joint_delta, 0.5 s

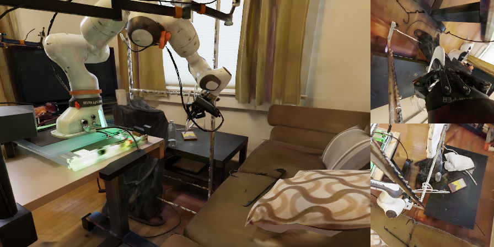R joints -90 65 54 -106 -24 118 -57, 458 -241 300, -4 62 -78, -50 66 55, 7. Camera -520 -850 596, 81 52 -27, 54 -84 0

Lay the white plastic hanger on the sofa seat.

R500490497494504505499493
